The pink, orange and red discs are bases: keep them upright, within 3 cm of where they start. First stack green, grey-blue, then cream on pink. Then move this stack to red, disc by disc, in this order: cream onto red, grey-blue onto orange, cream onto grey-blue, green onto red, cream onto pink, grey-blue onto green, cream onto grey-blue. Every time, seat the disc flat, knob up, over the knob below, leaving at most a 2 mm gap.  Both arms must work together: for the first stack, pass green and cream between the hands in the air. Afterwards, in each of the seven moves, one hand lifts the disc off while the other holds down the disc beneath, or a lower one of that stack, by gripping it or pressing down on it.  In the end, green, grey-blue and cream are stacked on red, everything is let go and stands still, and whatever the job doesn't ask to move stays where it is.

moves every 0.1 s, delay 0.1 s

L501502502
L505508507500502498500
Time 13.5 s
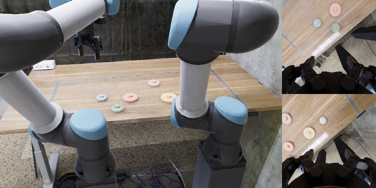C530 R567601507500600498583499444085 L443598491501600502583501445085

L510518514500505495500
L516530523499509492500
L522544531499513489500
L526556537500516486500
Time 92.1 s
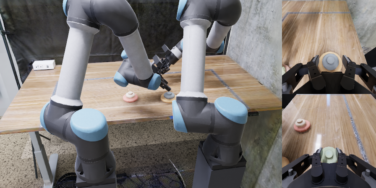C530 R520660577430571491486500599037 L535656532570571510514500401062

hold
L492503503
L469507507500500501500
L437513512499501502500
L402518514499501503500
L374521511
L395516507
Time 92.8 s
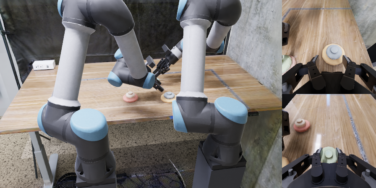C530 R520660577430571491486499599037 L523659535569572509513500401062

L388514500
L390512494500500498500
L394510489
L412507488500499497500
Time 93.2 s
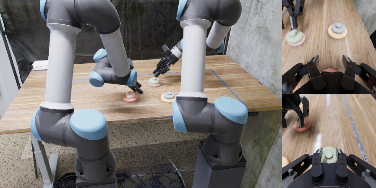C530 R520660577430571491486499599037 L495663537568573509513500401062

L439504490
L463501493
L481500496
L491499498
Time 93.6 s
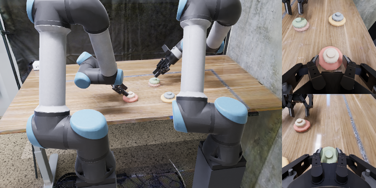C530 R520660577430571491486500599037 L478665534570571509513500401062

L496499499
L498499500
hold
hold
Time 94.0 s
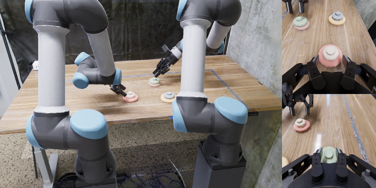C530 R520660577430571491486500599037 L477665534570571509514499401062

hold
R491500493
R468502472
R439504442500500499500
R414503410
R426501421
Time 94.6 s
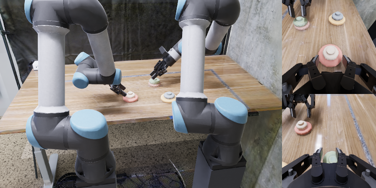C530 R513661571430571490486501599037 L477665534570571509514499401062

R422499404
R429497401
R441496410
R459496433
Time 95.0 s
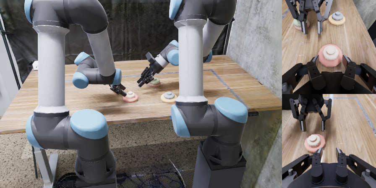C530 R493662549431571490486501599037 L477665534570571509514499401062

R475496457
R487496477
R494496490
R497497496
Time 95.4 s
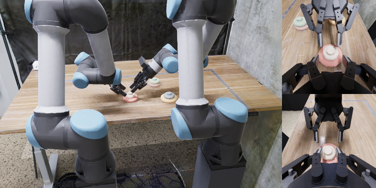C530 R485662536431571490486501599037 L477665534570571509514499401062

R499497499
R500497501
R500497501
R500498501
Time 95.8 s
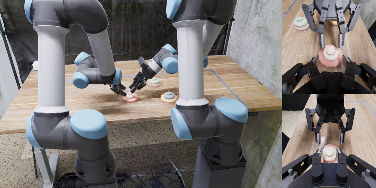C530 R485661535430571490486500599037 L477665534570571509514500401062

hold
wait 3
L504501500
L507502501
L509503501
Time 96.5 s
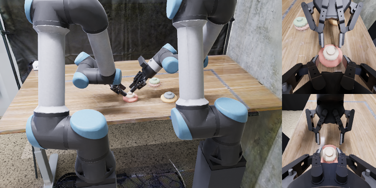C530 R485661535430571490486500599037 L477665534570571509514500401062

L510505501
L510506501
L509507501
L507506500
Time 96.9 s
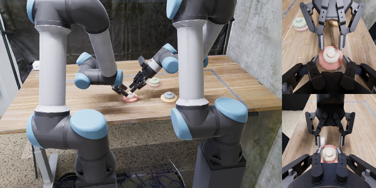C530 R485661535430571490486500599037 L479666535570571509514500401062

R499502500 L505506500
R498503500 L504506500
R496504500 L504506499
R496504499 L504506499
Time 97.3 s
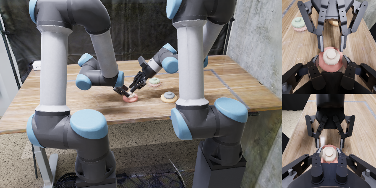C530 R485661535430571490486500599037 L481667535570571509514500401062

R496505499 L503506499
R497505499 L502506499
R497505499 L502507499
R497505499 L501506499
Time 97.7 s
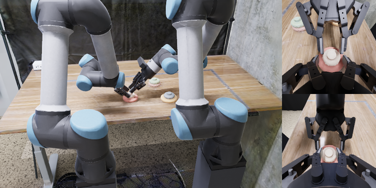C530 R484662535430571490486500599037 L481668535570571510514500401062

R498505499 L501506499
R498505499 L501505498
R498505499 L501505499
R498505499 L501505499
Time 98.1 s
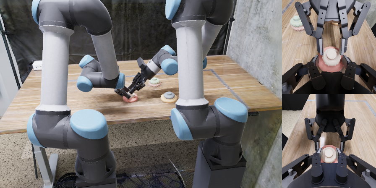C530 R483663535430571491486500599037 L482669535570571509514500401062

R498505499 L501505498
R499505499 L501505498
R499505499 L501505498
R499505499 L501505498
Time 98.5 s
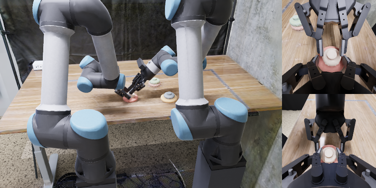C530 R483664535430571491486500599037 L482670535570571510514500401062

R499505499 L501506498
R499505499 L500506498
R499504498 L500505498
R499503498 L500504498
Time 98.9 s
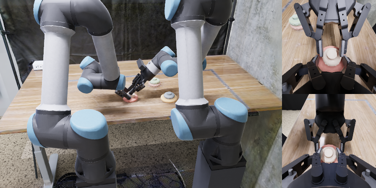C530 R483665535430571491486500599037 L482671535570571510514500401062

R499502498 L500503498
R499502498 L500502498
R499502498 L500502498
R500502498 L500502498
L500502498
L500502498
